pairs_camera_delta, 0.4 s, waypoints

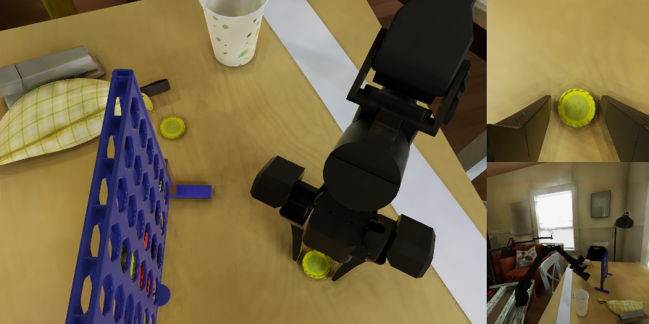R 84 110 524, -26 81 53, -88 -42 22, 43. Camera 532, 0 -46 -89

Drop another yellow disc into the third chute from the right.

position x=+1 y=+1 z=+0 rotation rx=-0.1 ry=+0.0 rz=-0.2 grip=-14
